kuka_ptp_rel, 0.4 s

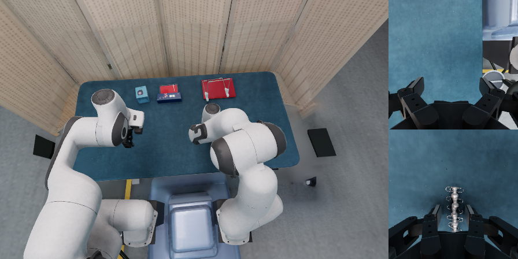R joints 22 20 -6 -142 7 162 46, 457 -127 21, 0 0 -100, -99 -16 0, 38. L joints -1 -40 0 -153 -1 113 46, 334 242 312, -1 -1 -100, -100 3 1, 85. Camera 5 -21 1149, 39 -2 -92, -2 -100 2

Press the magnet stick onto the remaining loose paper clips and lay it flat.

R: PTP_REL {A1 1.12, A2 -5.04, A3 -1.44, A4 -0.62, A5 -2.01, A6 -4.64, A7 1.44}
R: GRIP(56.2)
